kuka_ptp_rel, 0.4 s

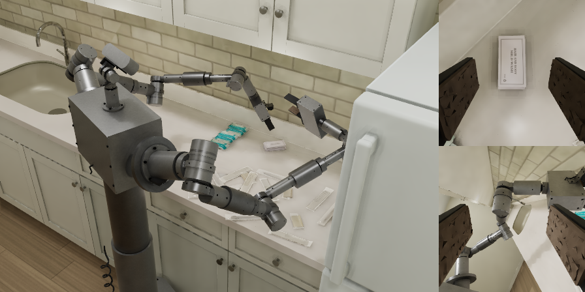R joints 144 -95 -51 -59 83 99 -7, 592 -143 384, 2 100 1, 42 0 -91, 59. L joints 20 96 -57 -56 -37 74 -27, 704 89 139, 43 -20 -88, -44 -90 -1, 55. Camera -553 -1268 1275, 48 67 -56, 81 -59 0

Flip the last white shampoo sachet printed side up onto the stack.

END
